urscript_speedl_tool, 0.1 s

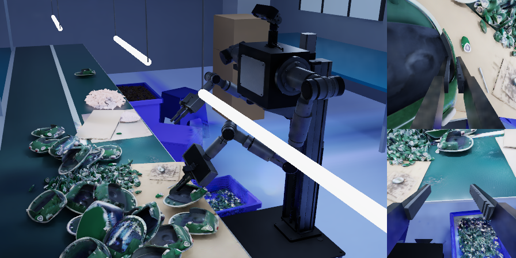R -99 718 2090, -70 63 -33, -33 12 94, 56. L -60 812 1544, -63 77 8, -41 -42 81, 8. Camera 874, 0 34 94, 100 0 0

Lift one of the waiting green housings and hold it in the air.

speedl(in_tool([-0.009, -0.141, 0.075, 0.58, -0.31, 0.69]), a=5) # right
rq_move(135) # right
speedl(in_tool([-0.048, 0.155, -0.076, -0.21, -0.29, 0.46]), a=5) # left
rq_move(255) # left
